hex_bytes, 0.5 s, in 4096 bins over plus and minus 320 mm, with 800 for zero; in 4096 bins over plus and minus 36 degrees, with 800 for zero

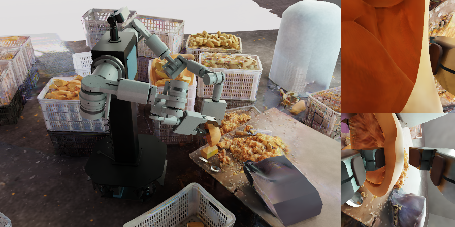R 272 1136 1502, 80 46 39, 52 -85 -7, 33. L 247 1286 1594, -14 99 -8, 99 14 7, 5. Camera 1675, 0 56 83, 100 0 0

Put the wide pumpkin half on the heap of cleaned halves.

8037FC7E07FE7FE7F7A117FF7FF8008017FE814FFF
